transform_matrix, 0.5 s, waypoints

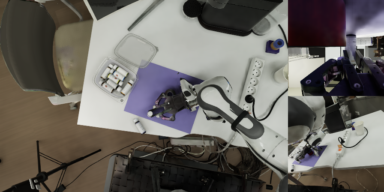R 369 171 47, -48 81 -34, -86 -51 1, 21. Camera 328 192 1159, 10 3 -99, 17 -99 -1
matrix: 0.162 -0.860 -0.483 0.369 -0.298 -0.510 0.807 0.171 -0.941 0.013 -0.339 0.047; gripper: 0.021

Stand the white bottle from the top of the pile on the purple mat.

matrix: 0.167 -0.859 -0.483 0.369 -0.296 -0.511 0.807 0.171 -0.941 0.008 -0.340 0.047; gripper: 0.046
